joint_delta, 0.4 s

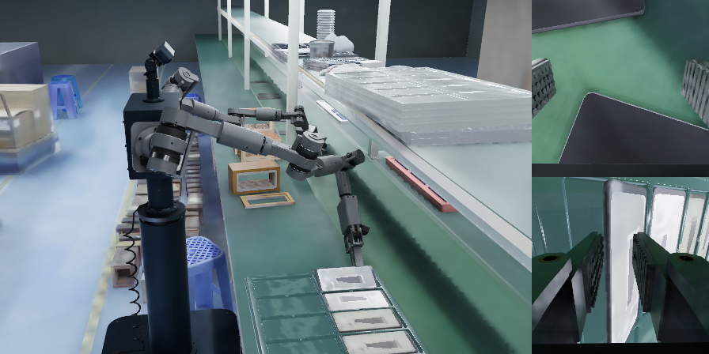R joints -19 86 32 -41 35 112 39, 544 -355 47, 1 -70 -71, 1 -71 70, 20. L joints 39 61 -63 -44 -22 72 -70, 663 760 39, 35 50 -79, 81 -58 0, 79. Camera 87 -1704 829, 13 93 -34, 99 -13 0

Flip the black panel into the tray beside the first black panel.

R481454527431542490514501 L500500500500500500500502
